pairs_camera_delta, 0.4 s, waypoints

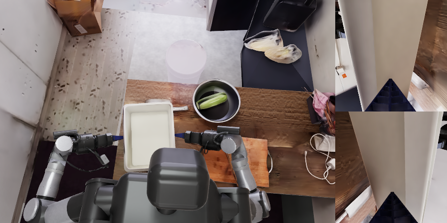R 30 117 1173, -88 1 48, -47 -22 -85, 0. L -205 127 1169, 86 -4 50, -48 26 84, 0. Camera 1335, 0 -33 -94

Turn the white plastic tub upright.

R: position x=-18 y=+32 z=+47 rotation rx=-5.3 ry=+0.6 rz=+3.0 | L: position x=-5 y=+28 z=+49 rotation rx=-5.2 ry=-0.4 rz=-1.9
